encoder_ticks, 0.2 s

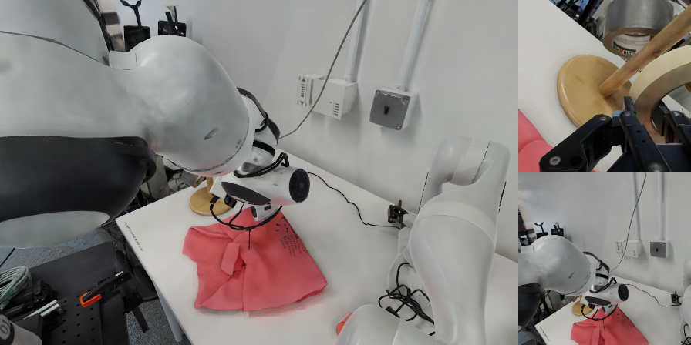R joints -45 54 53 -116 31 138 14, 548 229 121, -11 87 -49, 71 41 57, 22. Camera 292 -408 598, 43 73 -53, 86 -50 0
1531,2667,2650,727,2396,3617,2202,22

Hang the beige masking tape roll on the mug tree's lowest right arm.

1570,2676,2628,724,2378,3625,2192,0
